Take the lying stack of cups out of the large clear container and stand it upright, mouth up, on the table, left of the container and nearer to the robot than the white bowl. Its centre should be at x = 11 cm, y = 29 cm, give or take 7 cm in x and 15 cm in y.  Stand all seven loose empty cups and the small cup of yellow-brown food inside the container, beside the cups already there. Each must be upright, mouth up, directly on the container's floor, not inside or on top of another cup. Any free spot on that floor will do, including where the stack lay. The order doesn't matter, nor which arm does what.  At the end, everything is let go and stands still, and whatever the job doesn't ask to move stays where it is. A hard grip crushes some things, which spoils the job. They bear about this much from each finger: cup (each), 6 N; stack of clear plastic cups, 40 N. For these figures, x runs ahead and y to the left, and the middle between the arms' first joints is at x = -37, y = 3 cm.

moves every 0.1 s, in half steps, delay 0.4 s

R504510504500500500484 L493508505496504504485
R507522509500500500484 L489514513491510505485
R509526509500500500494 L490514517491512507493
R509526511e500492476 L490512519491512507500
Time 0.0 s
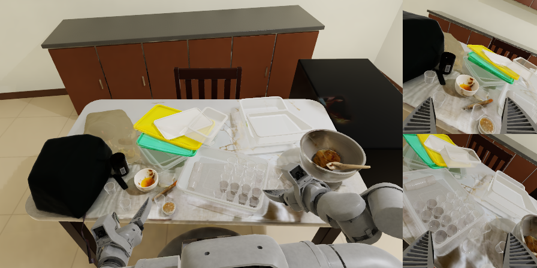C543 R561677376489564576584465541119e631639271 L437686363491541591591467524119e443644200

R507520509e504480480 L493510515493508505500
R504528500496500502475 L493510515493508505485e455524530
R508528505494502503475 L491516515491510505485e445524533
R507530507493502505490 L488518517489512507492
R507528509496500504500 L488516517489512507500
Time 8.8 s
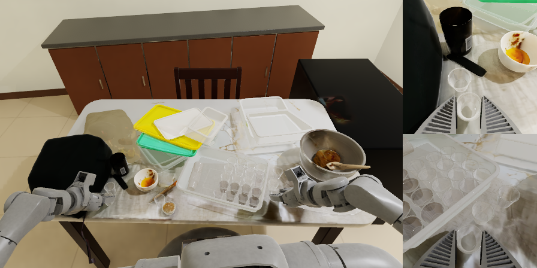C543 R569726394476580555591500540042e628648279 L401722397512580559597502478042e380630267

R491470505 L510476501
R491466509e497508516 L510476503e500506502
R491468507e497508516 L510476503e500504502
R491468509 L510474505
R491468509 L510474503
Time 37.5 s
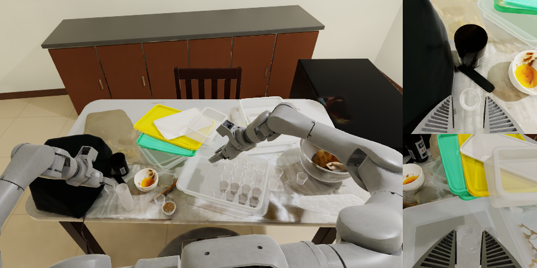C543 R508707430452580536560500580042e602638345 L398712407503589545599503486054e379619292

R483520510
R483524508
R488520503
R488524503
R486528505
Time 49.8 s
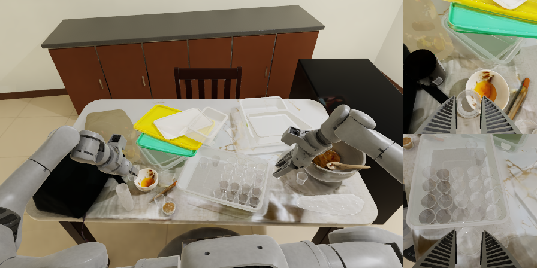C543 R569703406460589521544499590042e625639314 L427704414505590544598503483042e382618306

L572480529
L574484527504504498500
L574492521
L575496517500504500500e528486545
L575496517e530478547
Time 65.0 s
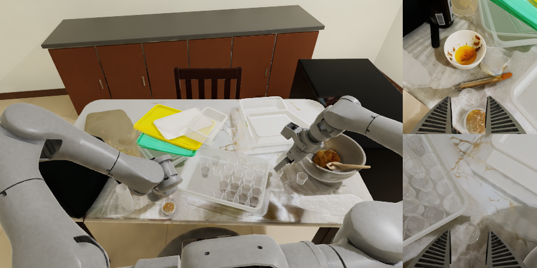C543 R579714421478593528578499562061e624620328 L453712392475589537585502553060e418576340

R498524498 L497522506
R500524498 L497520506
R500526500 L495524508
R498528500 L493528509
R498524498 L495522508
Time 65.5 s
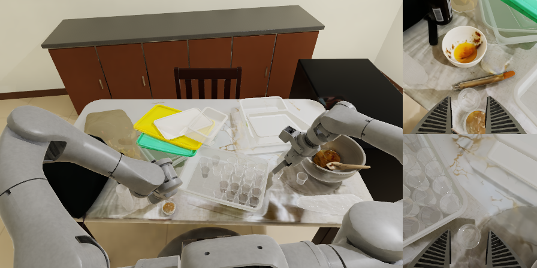C543 R578720422478593528578499562061e623622329 L453716393475590537585503552060e419579342

R500520498 L497516506
R500520498 L497512506
R500514496500500500480 L497506506500498500481
R502510496500500500480 L498502504500498500481
R503506494498500498492 L500500500500498500492
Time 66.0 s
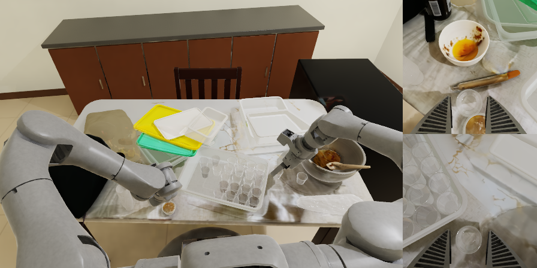C543 R578724423478593528578499562061e622623329 L452722394475590537585502552060e420583344

R503506494
R503506494
R502504496
R502494496 L498490498
R502486496 L498482498
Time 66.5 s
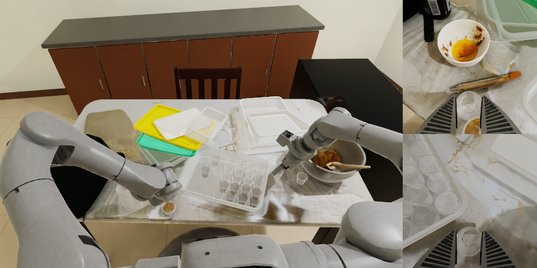C543 R577726423478593528578499563041e622624330 L452723395475589537585502553042e420584344

R500474500 L504472504
R496466504 L505470507
R493462505 L507468507
R493462505 L505468507
R493472505 L504478504
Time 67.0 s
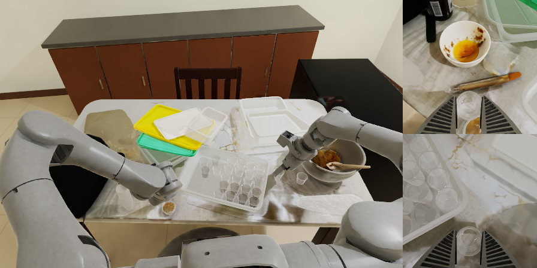C543 R578726422479594527578499562042e622624330 L451722394474589536585503553042e420583344

R494472503 L504480504
R494466501e504480498 L506476505
R494462503e504478498 L507470507
R493456509 L507468507
R493472505 L506478505
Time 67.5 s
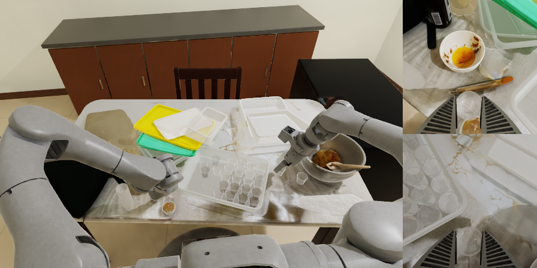C543 R579719422480594527578499562042e623621330 L453715396474589536584503553042e419578342

R494476501 L504480504
R494470501 L506474503
R494462501 L508468505
R492460503 L505470507
R492472503 L504480504
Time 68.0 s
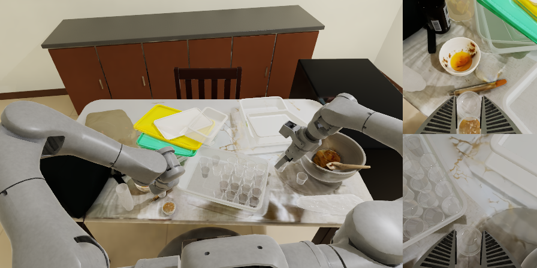C543 R579713422480594528578499562042e623618330 L454709397474589537584502553042e419574340

R492484503 L502490502
R494490503e502488498
R494490503e502488498
R495488510
R498498502
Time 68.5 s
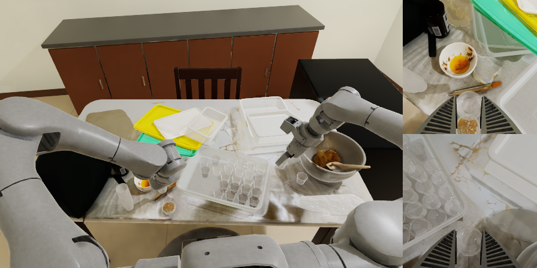C543 R579708422480594527578499562042e623616330 L455703398474589537585502553042e418571338

R500504498
R500504498
R500504498
hold
hold
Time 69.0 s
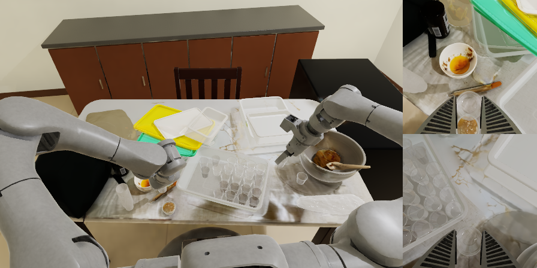C543 R578706423479594528578499562042e623615330 L455703398474589537585502553042e418571338

hold
L517500508500506500500
L535500515500512500500
L552502523500516500500
L562502528500518500500
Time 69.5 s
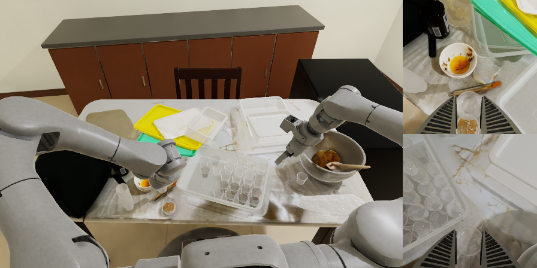C543 R578707423479594528578499563042e623615330 L455703398474589536585502553042e419571338

L566504528500520500500
L566504528500520500500
L568504528500520500500
L567504530500520500500
L567504530502520500500
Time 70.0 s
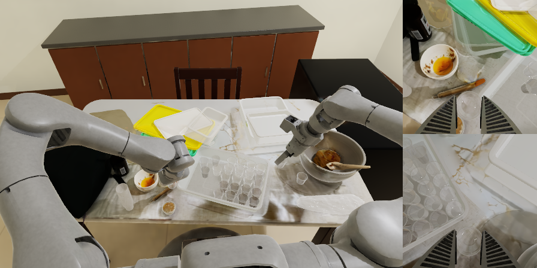C543 R578707423479594528578499562042e623615330 L467702403479590539590502543042e423571341

L567502530502520500500
L568502528500522502500
L567502530500522502500
L569506531502520500500e533520515
L567510530502520500500e531526515
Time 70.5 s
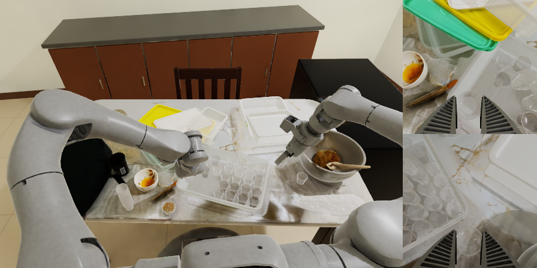C543 R578707423479594528578499562042e623615330 L484702410486590542596502528042e432572344

L556530523500520500500
L552544521500520500500
L531560511500512500500
L512572503
L504564500
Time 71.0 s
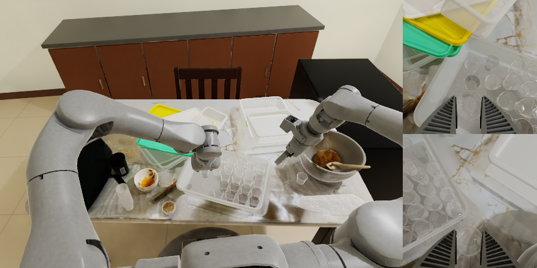C543 R578707423479594528578499562042e623615330 L501703417493589544599503511042e441576348

L504548502
L504532504
L502524504
L502514504
L502510504
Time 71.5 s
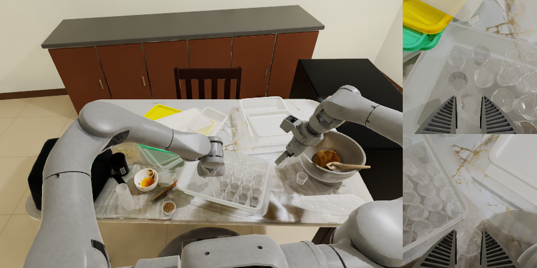C543 R578707423479594528578499562042e623615330 L506717418496590544600503503042e446585351

L501506506502500500507
L501502506502500500507
L501480506502500500505
L501462506
L498442502500502500510
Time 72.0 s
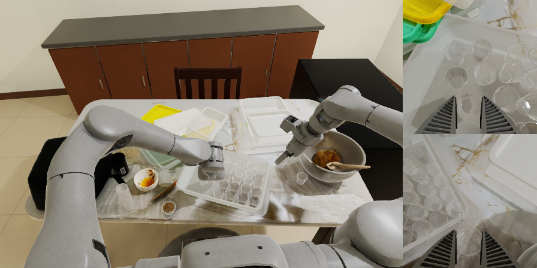C543 R578707423479594528578499562042e623615330 L506722418496590544600503504043e447587352

L492434497498504500510
L471446483498506500506
L453464469498508500500
L443482461498508500511
L445488463498508500511
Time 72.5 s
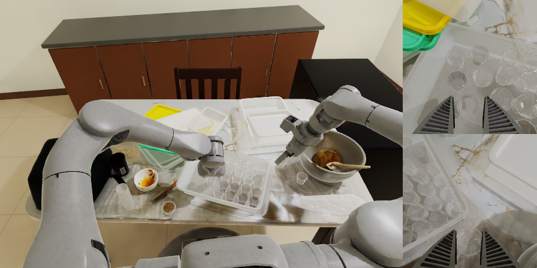C543 R578707423479594528578499562042e623615330 L506714418496590544600503502053e445583350

L446494459498510500515
L446496459498510500511
L446496459498508500506
L447494461498508500500
L448496459498508500500
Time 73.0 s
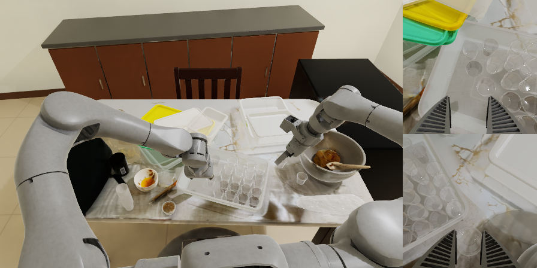C543 R578707423479594528578499562042e623615330 L496708409499591541600503497065e434574346

L448496459498508500500
L448496459498508500500e457476462
L449494461498508500500e458478460
L472490479500506498500
L475494484500506498500
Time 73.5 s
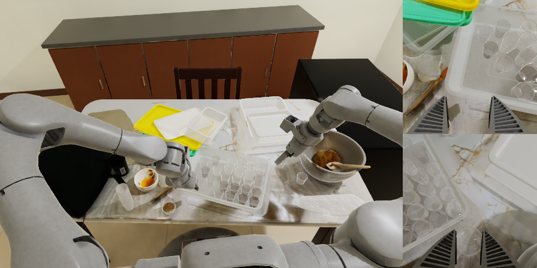C543 R578707423479594528578499562042e623615330 L481708396501592538599503488074e419569338

L470500479
L472500477500504500500
L481500486
L487506491500504500500
L489512493
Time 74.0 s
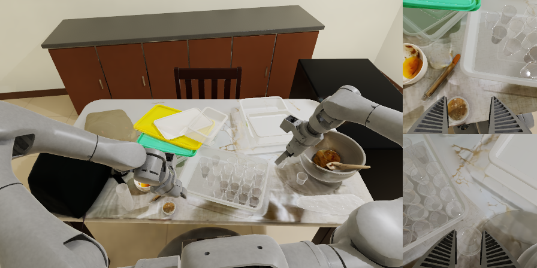C543 R578707423479594528578499562042e623615330 L471708388504593536598503482074e411566331

L490512495498504500500
L492510495
L492510499
L492508499
L494510497500504500500
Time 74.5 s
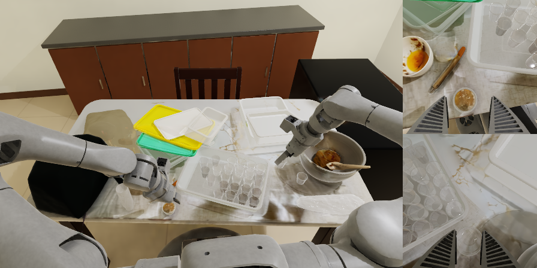C543 R578707423479594528578499562042e623615330 L466709384504593536598503480074e407567327

L494510497
L494508499
L496504502e488512497
Le490510497
hold
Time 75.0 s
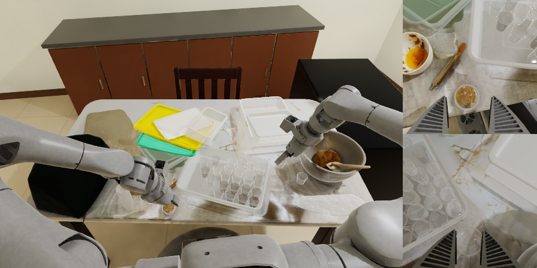C543 R578707423479594528578499562042e623615330 L465712383505594535597503478074e405568327

hold
hold
hold
hold
hold
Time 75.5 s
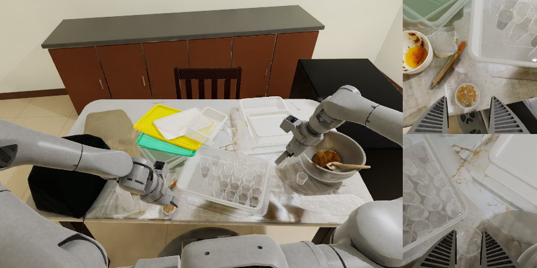C543 R578707423479594528578499562042e623615330 L464712382505594534597503478074e404569327

R492498501502500502500e500500498
R467496507504496504500e498500504
R432494514505494507500e491498515
R396492520509490509500e483494527
R367486522511488511500e479492532
R343478521511488515500e472490538
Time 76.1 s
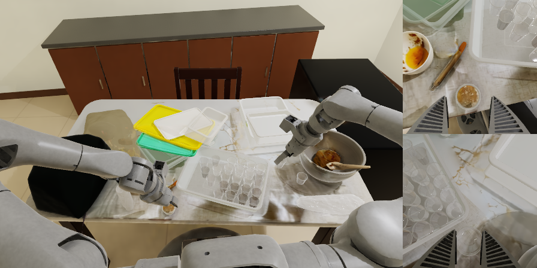C543 R576706423478593528578499563042e623615331 L464712383505594535597503477074e404569327

R330474514510490517500e468488543
R323472506510494517500e464486545
R324472496508498517500e460484544
R333476486505502514500e454482546
R349482478501508512500e452480546
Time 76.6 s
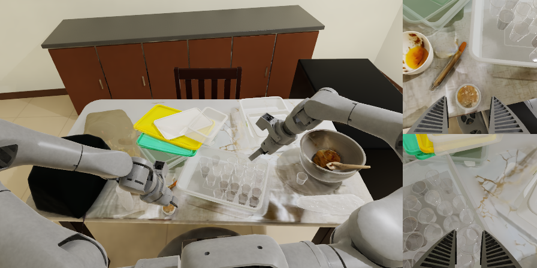C543 R546704428466588533573503568042e618613337 L464712383505594535597503477074e404569327

R370492468497512508500e450478544
R397502460494516503500e448478539
R422514457492520497500e446478535
R450524451491522491500e447478533
R475532447489522487500e449478527
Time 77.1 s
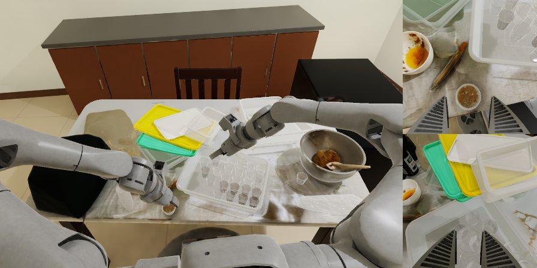C543 R507699425457582538576510564042e608609348 L464712383505594535597503477074e404569327

R495536445490520483500e454478524
R511536447490520481500e456480520
R521532452490518481500e462482515
R524524458494514483500e471486511
R521518468495510487500e479490508
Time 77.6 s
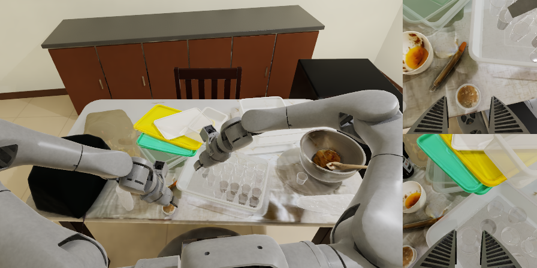C543 R494706413471588538588510546042e595604356 L464712383505594535597503477074e404569327

R514510479497506492500e487494505
R505502492e494498501
R500500496
R498500496
R498500496
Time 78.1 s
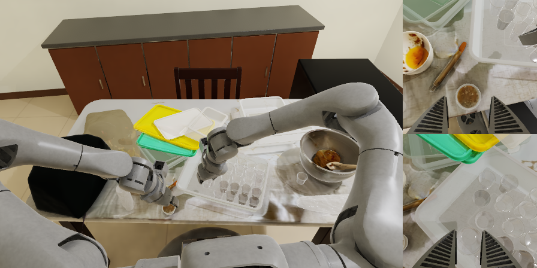C543 R500713403489593534595500532042e588601360 L464712383505594535597503477074e404569327

R498500496
hold
hold
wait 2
R500512500
R500524500
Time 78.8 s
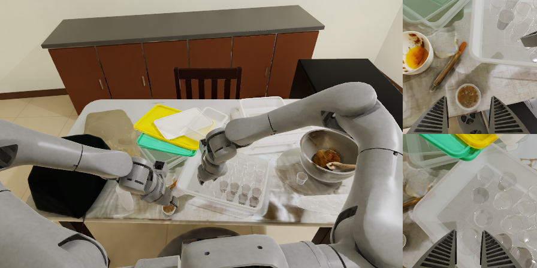C543 R501713402490594534595499532042e587600360 L464712383505594535597503477074e404569327

R502532500e488488503
R502536500e484482504
R495522508
R495522506
R500528502
R500534498e484496504
R500528498e482488504
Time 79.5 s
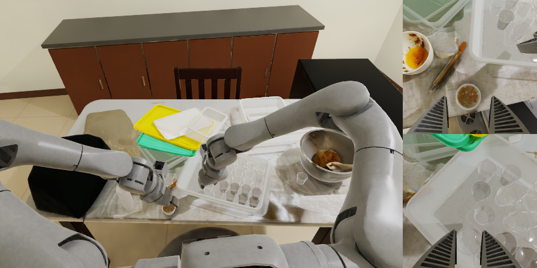C543 R501719402490594533595499532042e585600360 L464712383505594535597503477074e404569327

R495510506
R497502506500500500507
R500502502500500500507
R500490500500500500505
R500478500e498470498
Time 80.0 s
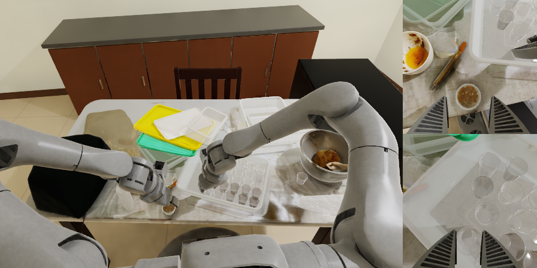C543 R501725402490594534595499532042e582599361 L464712383505594535597503477074e404569327

R500476502e498468498
R498474502
R500472500
R500468500
R498466502
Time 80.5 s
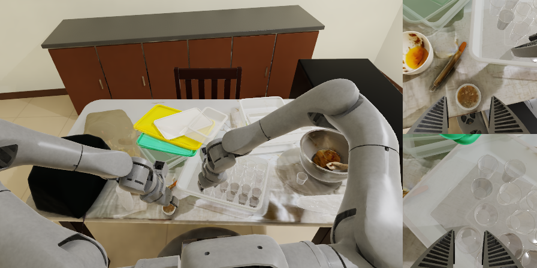C543 R501723402490594534595499531048e581597361 L464712383505594535597503477074e404569327

R498466502
R500466502
R500470502
R498482502500498502514
R498492502500498502514
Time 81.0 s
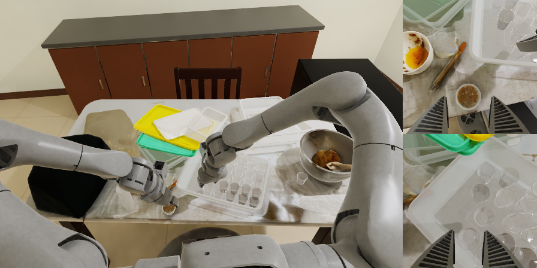C543 R501716402490594534595499531048e582592360 L464712383505594535597503477074e404569327

R498496500500498500507e496490500
Re494490499
hold
hold
hold
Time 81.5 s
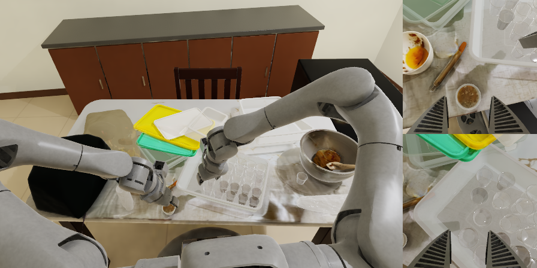C543 R501711402490594533595499531061e583589359 L464712383505594535597503477074e404569327

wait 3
R521500516502508500500e510500497
R579496556508528501500e542498486
R660488595512554499500e579496469
R731482606514576499500e607500448
R779486584516588501500e623506429
R796496538514594503500e625516413
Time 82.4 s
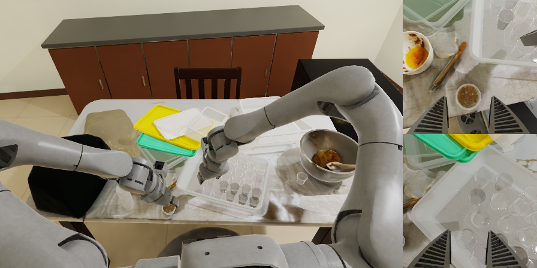C543 R505711405491593535596499528061e586588358 L464712383505594535597503477074e404569327

R780506488510592503500e611526406
R732518447504582504500e589532412
R669524431500564504500e565530426
R595516451500540504500e539522451
R536506479502516502500e516510477
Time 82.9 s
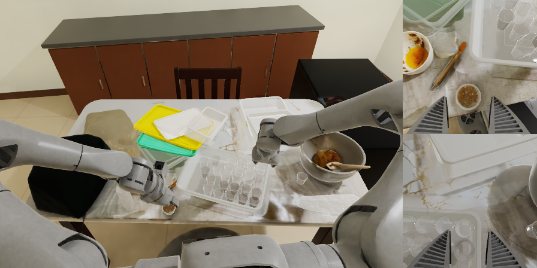C543 R568712421521589541591498459061e610590344 L464712383505594535597503477074e404569327

R509500495
hold
hold
hold
hold
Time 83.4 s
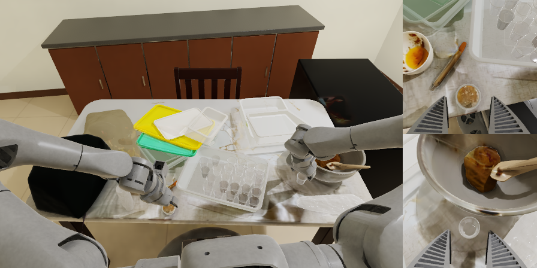C543 R598716410533589531569499428061e622595331 L464712383505594535597503477074e404569327

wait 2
L500512502
L500524504
L499528506
R504510502 L501528506
R507520507 L501526506
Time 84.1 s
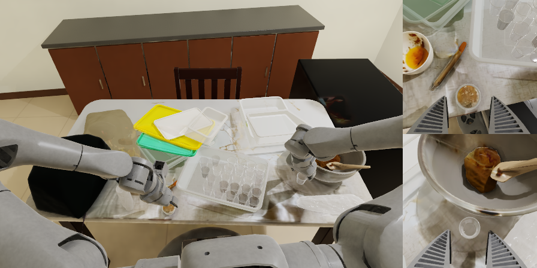C543 R598716410533589531569500428061e622595330 L464713383505594535597503477074e404569327

R509530509 L503524506e497526512
R505526511 L505518507e495522510
R505526511 L500522502
R505528511 L500524504
R505530509 L501524508
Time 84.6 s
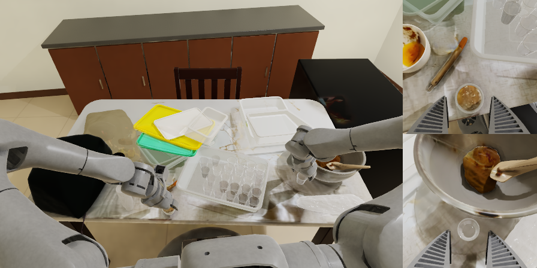C543 R599718411533589531569500427061e622596331 L464719384505594535597503477074e405574331

R503526506 L503520508
R502522504e500520502 L505514507
R502518504e502520500 L505510507
R504514496498502502480 L504506504502500500481
R500508496498500502480 L504500504502500500481
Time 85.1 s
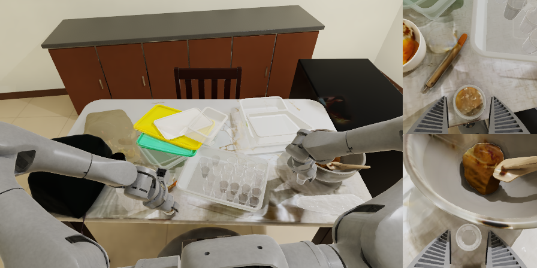C543 R602723413533589531569500427061e621599333 L464725385505594534597503478074e405578333

R498504500498500500492 L502498502500500500491
hold
R496504498
R496504498
R493494493 L502490500
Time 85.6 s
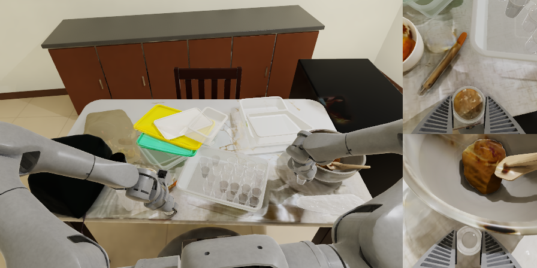C543 R602726414533589531569500427041e621601333 L464727385505594535597503478056e406580335

R489484491 L500482500
R487474491 L504474502
R491470493 L506472505
R491470493 L505472507
R493470493 L503472506e489490487
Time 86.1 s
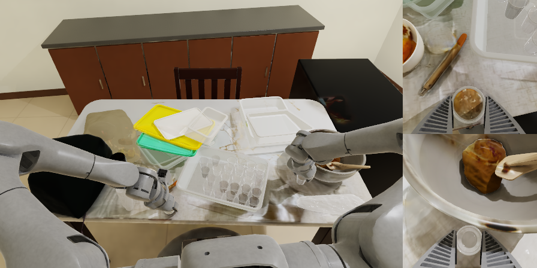C543 R601725414533589530569499428041e621601333 L464726386505594535597503478056e406579334

R494476495 L502478504e489494487
R494474495 L500480502
R493472493 L504476502
R492468495 L505472507
R492468495 L503472506
